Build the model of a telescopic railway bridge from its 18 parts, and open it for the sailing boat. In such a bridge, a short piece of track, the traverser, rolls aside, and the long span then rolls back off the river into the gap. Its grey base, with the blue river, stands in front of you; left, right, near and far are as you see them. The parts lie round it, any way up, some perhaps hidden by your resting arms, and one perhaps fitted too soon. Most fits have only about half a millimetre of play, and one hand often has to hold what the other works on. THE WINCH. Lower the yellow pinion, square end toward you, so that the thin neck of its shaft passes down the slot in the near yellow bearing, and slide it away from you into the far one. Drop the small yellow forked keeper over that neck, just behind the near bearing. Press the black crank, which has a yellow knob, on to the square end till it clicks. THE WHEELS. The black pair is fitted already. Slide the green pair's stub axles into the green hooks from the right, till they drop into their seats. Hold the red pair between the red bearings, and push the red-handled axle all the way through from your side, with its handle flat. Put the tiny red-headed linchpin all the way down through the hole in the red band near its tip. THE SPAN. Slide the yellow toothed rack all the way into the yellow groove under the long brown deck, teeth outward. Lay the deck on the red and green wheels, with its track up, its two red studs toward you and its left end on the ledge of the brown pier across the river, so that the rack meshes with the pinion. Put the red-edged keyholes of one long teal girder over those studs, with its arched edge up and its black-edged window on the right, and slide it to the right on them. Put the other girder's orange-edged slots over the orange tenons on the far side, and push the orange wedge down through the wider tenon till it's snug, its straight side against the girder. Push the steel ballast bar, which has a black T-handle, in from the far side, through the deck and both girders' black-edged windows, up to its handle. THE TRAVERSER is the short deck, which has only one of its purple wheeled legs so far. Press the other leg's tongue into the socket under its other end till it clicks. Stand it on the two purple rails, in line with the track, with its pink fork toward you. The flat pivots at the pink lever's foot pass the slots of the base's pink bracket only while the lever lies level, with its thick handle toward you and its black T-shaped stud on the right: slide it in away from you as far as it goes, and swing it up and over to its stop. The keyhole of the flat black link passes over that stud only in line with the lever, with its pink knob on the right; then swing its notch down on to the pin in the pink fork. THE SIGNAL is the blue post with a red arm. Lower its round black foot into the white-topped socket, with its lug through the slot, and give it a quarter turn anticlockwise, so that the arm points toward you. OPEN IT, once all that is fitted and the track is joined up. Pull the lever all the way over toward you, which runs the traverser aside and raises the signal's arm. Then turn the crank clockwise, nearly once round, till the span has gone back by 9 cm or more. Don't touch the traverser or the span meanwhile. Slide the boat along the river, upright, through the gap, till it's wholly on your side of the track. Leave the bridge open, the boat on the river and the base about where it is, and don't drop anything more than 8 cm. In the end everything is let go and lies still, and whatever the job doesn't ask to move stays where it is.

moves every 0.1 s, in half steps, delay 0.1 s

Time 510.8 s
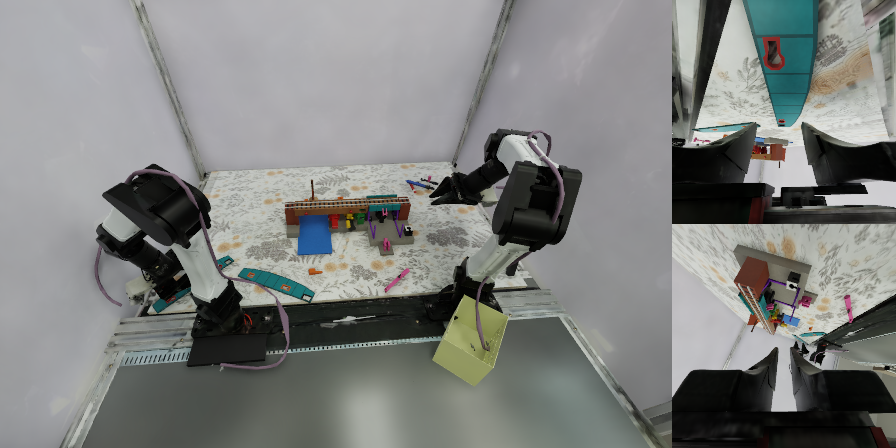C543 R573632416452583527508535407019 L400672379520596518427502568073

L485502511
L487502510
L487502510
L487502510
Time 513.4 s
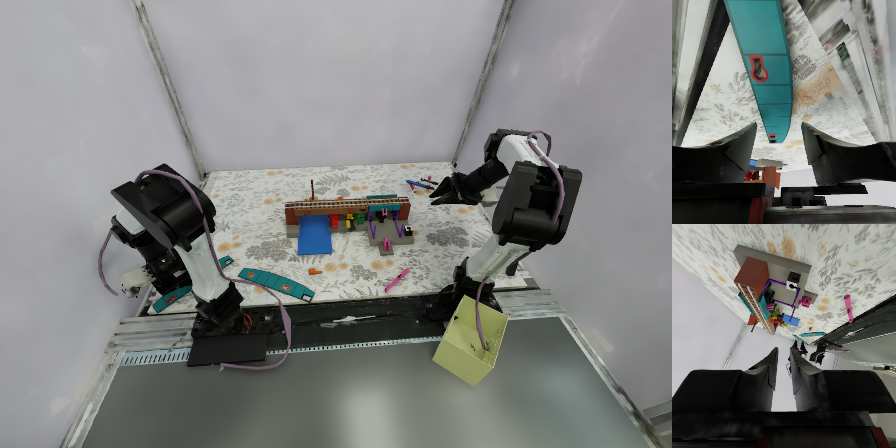C543 R573632416452583527508535407019 L395676379501600504425498566073

L507522482492500501500
L507520482492500501500
L507520482490500499500
L508520481490500499500
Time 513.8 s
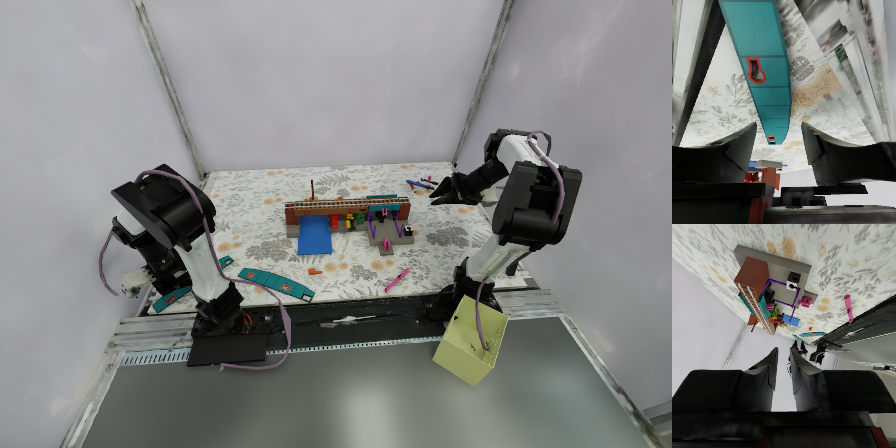C543 R573632416452583527508535407019 L394676380500600504425497566073

L508520481490500499500
L509516484493500499500
L505510488
L500504494
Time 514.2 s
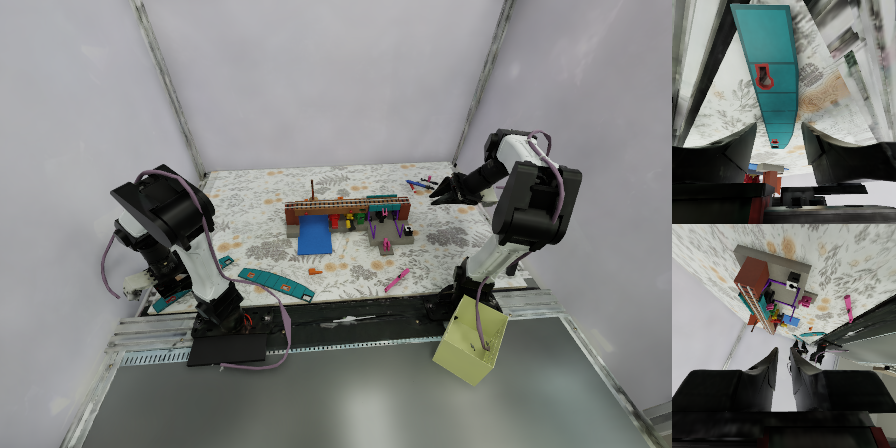C543 R573632416452583527508535407019 L396678377501600501425500566073

hold
hold
hold
hold
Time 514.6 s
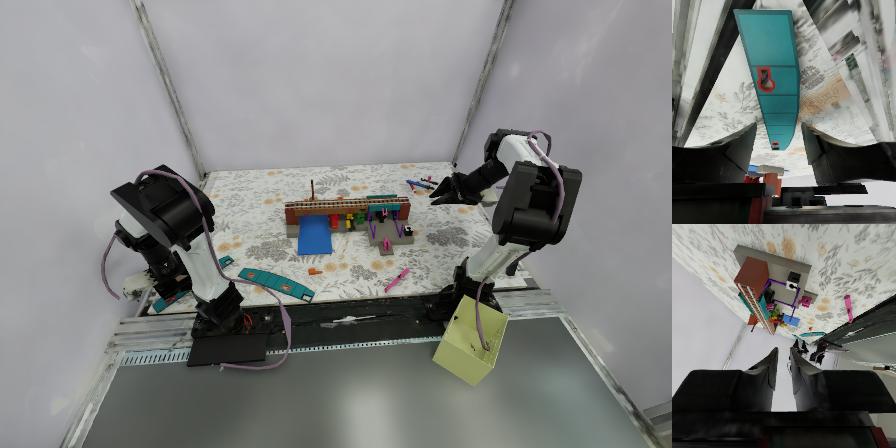C543 R573632416452583527508535407019 L395679377500600500425500566073

hold
L502502501
hold
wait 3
L502500501500500500460
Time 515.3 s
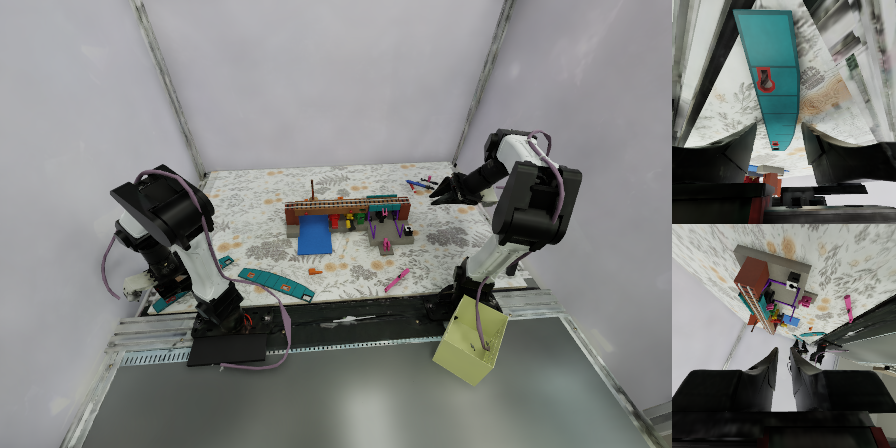C543 R573632416452583527508535407019 L396679377500600500425500566073

L502500501500500500460
L502500501500500500460
L500500500500500500460
L500498500500500500460
